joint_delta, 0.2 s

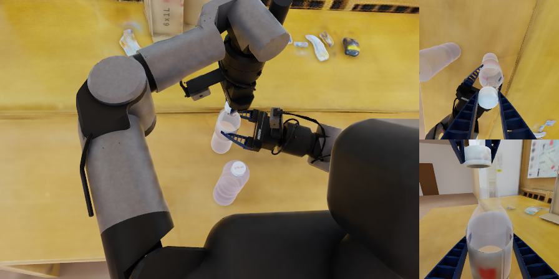R joints -51 -32 82 -44 158 59 124, 437 34 153, 27 96 0, 96 -27 1, 61. L joints -91 37 -63 -78 88 94 -76, 427 46 269, 0 -1 -100, 97 25 0, 30. Camera 0 206 958, 43 -13 -89, -6 -99 12

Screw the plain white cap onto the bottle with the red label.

R501506502511502506501460 L487491474519507482506470
